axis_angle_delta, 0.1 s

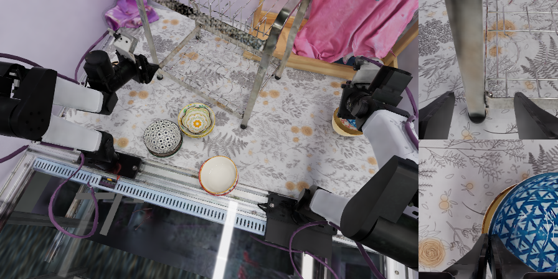R 331 -363 120, 74 -3 -67, 9 -98 15, 4. L 340 275 120, 94 -31 -14, -32 -95 0, 49. Camera -135 -64 705, 39 11 -91, 26 -96 0

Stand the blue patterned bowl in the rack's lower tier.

right position: 0.5 -0.3 1.3; rotation: -0.25 -0.97 0.00 1.9; gripper: 0.0
left position: 0.0 0.0 0.0; rotation: -0.19 0.79 -0.59 0.1; gripper: 5.0
